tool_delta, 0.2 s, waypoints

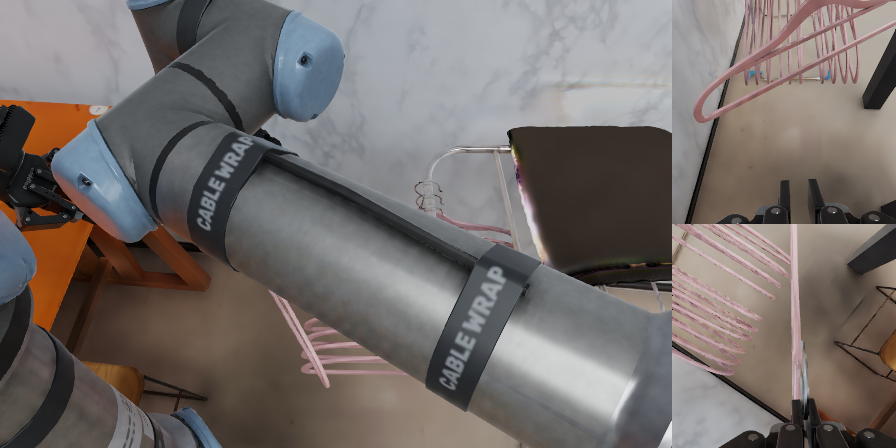R -133 527 382, 1 100 -1, -86 0 -51, 6. L -355 598 404, 64 77 -1, -1 0 -100, 16. Camera 761, 0 84 54, 100 0 0

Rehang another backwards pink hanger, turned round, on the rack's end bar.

R523513499500500434494 L500500500
